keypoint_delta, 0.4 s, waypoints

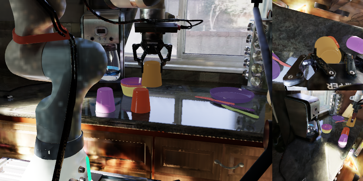R 58 230 1036, 1 100 0, -100 1 3, 64. Camera 391, 0 28 96, 100 0 0

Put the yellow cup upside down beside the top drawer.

R571520471459500502539499497
